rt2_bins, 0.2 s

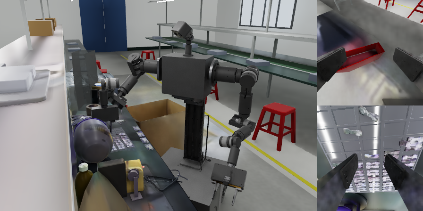R 492 -350 56, 0 0 -100, -74 68 0, 46. L 570 400 -100, 75 1 -66, 0 -100 -1, 86. Base. Head -43 49. Camera 1566 580 730, -83 -44 -34, -47 88 0

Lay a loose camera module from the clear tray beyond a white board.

0 128 128 128 128 128 128 123 128 128 128 128 128 128 0 133 122 128 128 128
